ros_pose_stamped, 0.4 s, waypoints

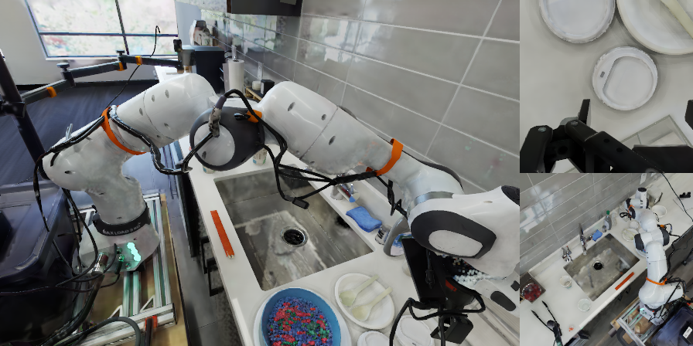R 617 -478 89, -1 1 -100, 55 83 0, 88. Camera 129 -602 657, 33 76 -56, 93 -36 5
pose: {position: {x: 0.6169, y: -0.4776, z: 0.0886}, orientation: {x: -0.289, y: -0.957, z: -0.002, w: 0.004}}
gripper: {position: 0.0882}

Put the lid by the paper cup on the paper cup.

pose: {position: {x: 0.6163, y: -0.4777, z: 0.0061}, orientation: {x: -0.289, y: -0.957, z: -0.002, w: 0.002}}
